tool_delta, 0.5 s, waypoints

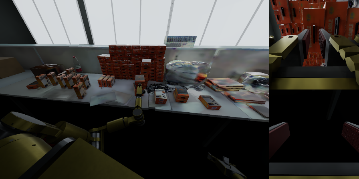R 629 809 268, 33 67 66, 90 0 -45, 83. L 49 422 716, 9 0 100, 0 100 0, 16. Base. Head 25 33. Camera 587, 0 55 84, 100 1 0

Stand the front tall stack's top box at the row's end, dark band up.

R500500500 L502497522501498500495 B500500500 E500500
